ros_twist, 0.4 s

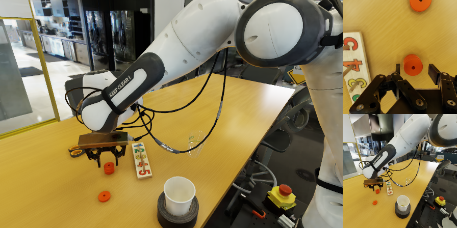R 627 209 38, 1 0 -100, 56 83 0, 58. Camera 112 459 516, 59 -68 -44, -74 -67 5

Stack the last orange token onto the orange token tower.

twist: {linear: {x: -0.137, y: 0.113, z: 0.015}, angular: {x: 0.01, y: 0.00, z: 0.06}}
gripper: {position: 0.058}
